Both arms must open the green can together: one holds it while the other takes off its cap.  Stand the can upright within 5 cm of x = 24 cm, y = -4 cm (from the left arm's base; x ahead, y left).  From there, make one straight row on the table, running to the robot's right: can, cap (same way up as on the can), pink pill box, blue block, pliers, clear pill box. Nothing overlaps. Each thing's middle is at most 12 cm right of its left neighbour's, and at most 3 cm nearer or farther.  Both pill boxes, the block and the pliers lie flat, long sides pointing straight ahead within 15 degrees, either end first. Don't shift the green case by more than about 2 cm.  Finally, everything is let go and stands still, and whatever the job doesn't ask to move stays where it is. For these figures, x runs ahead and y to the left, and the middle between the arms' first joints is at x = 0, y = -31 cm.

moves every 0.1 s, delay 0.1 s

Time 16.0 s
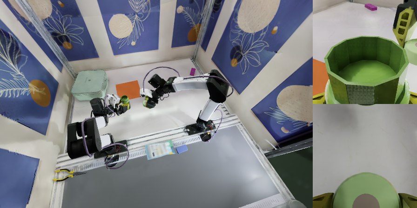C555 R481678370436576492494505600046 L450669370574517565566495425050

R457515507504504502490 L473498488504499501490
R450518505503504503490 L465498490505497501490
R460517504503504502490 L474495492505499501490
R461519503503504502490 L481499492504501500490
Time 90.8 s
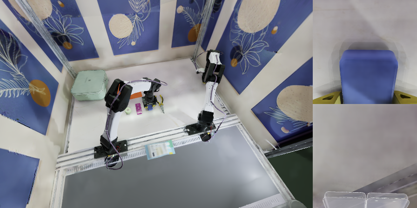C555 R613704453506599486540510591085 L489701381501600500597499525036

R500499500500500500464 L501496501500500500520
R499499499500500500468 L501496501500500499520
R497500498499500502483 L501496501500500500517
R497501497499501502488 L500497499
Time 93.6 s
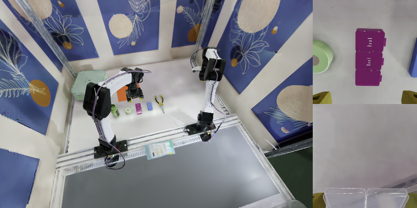C555 R603693448509599488536508593061 L466678379503600504596496529054

R498483505507501498490 L492495483496505502500
R499483505507502498490 L493496483496504502500
R499484505506502498490 L493496483496504502500
R499484505506502498490 L493497483495504502500
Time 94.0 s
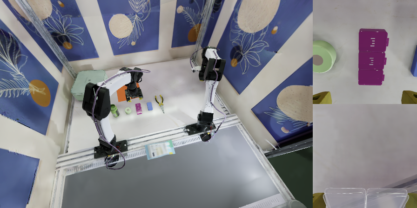C555 R602693448510599489535507593061 L465677379503600505596496529054

R499484505506501498490 L493496483496504502500
R499484505506501498490 L493497484496504502500
R499484505506501498490 L493497484496504502500
R499484505506501498490 L494497484496504502500
R499484505506501498490 L494496484496504502500
R499484505506501498490 L494497484496504502500
R499485504506501499490 L494497484496504502500
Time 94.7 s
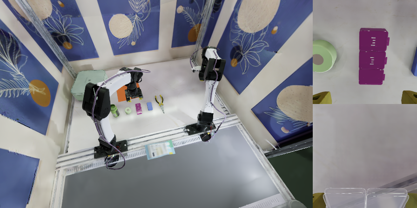C555 R602692448510599489536506593061 L465677379503600504596496529054

R499490503505501499490 L494497484496504502500
R500497502 L494497484496504502500
R500503501 L494496484496504502500
R500504501 L495496486496503501500
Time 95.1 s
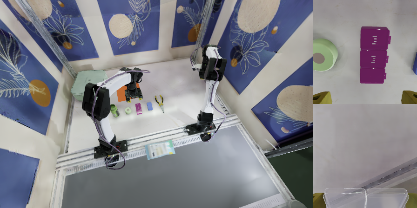C555 R602688449511599494536501593061 L464677377503600503596496528054

R500504501 L497497491497503501500
R500503501 L498499493498502501500
R500502501 L498500494
R500502501 L498500495
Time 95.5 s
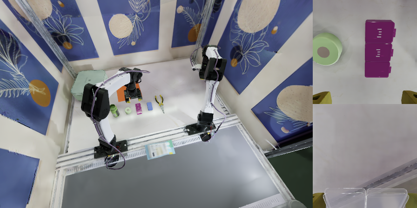C555 R602688449511599494536501593061 L464676376502600502596497527054

R500502501 L498500495
R500503501 L499499495
R500502501 L499499496
R500502501 L499499495
R500502501 L499499495
R489503491500498500490 L499499495
R477503482500495500490 L499499495
R478501484500495500490 L499499495
R475496488503494500490 L499499496
R475498488504494500490 L499500497
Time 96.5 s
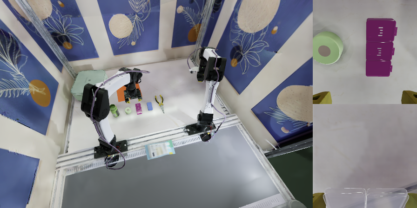C555 R595689442512599492531504595061 L463676375502600501596498526054

R471502478502493500490
R477501486502495500490
R476501488503495500490
R476502486503495500490
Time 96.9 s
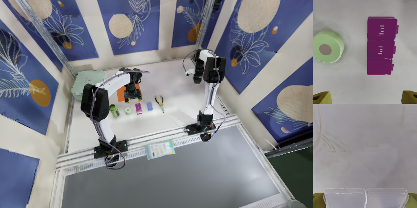C555 R586688436512599494524503597061 L463676375502600501597498526054

R471504477501493500490
R477501485502495501490
R476501486502495501490
R475503484502495501490
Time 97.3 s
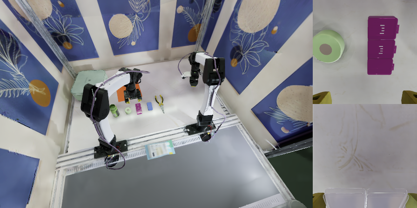C555 R577688429513599495516502599061 L463676375502600501597498526054

R470505476501494501490
R475503483501495501490
R475502484501495501490
R474503483501495501490
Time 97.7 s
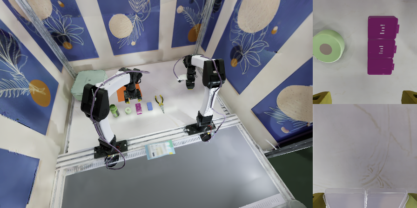C555 R569688422513599497508502600061 L463676375502600501597498526054

R470505475500494501490
R476504482500496501490
R476504483501496501490
R474505481501496501490
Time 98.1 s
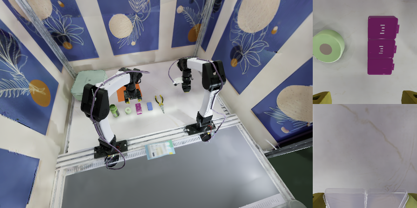C555 R560689415514599499500501600061 L463676375502600501597498526054

R469506474500495501490
R475504481500496501490
R477504483500497501490
R475506480500496501490
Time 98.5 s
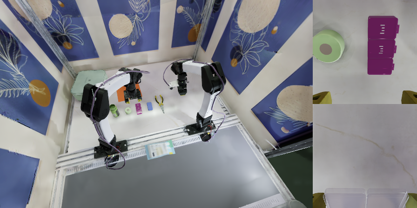C555 R551689408514599500492501600061 L463676375502600501597498526054

R469507474499495501490
R475505480499496501490
R477506481500497501490
R476508479500497501490
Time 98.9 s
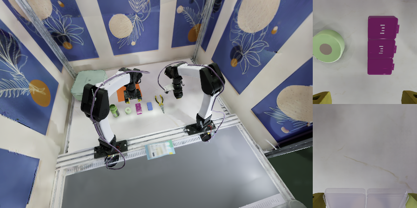C555 R542690401514599502485501599061 L463676375502600501597498526054

R470510474499495501490
R476508481499496501490
R480516485499498501490
R481525484499498500490
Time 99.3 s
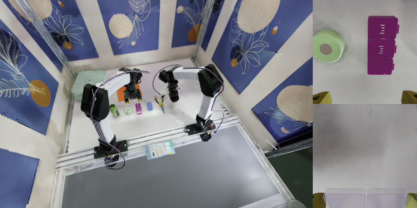C555 R534691394513599504477499597061 L463676375502600501597498526054

R486531487
R490534491
R497532498497502499490
R500529500497502499490
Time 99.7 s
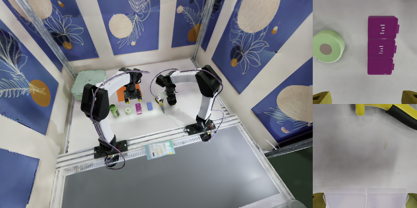C555 R530697390512599505474498597061 L463676375502600501597498526054

R499520500497502499490
R500514500497502499490
R501512499497501498520
R502512498497501498520
